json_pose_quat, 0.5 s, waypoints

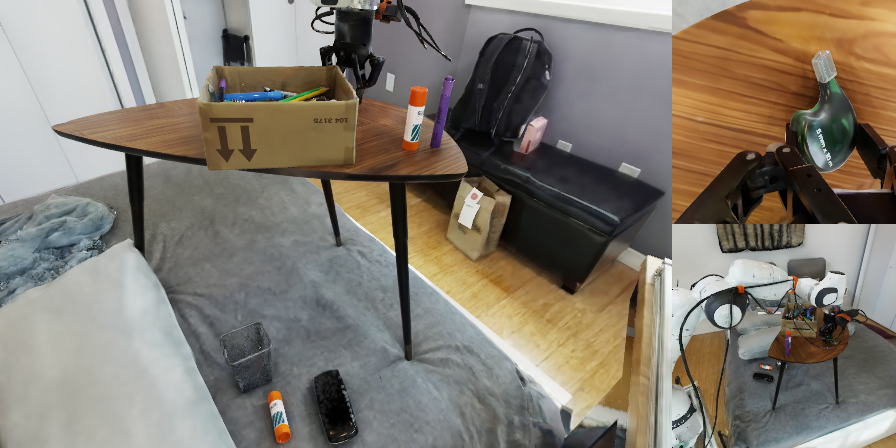R 738 -102 28, 5 0 -100, -99 -11 -5, 43. Camera 296 548 275, 46 -65 -60, -80 -60 2
{"arm": {"position": [0.738, -0.102, 0.028], "rotation": [0.017, -0.744, 0.667, -0.015], "gripper": 0.043}}

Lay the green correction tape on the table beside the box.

{"arm": {"position": [0.743, -0.103, 0.025], "rotation": [0.014, -0.746, 0.665, -0.027], "gripper": 0.003}}
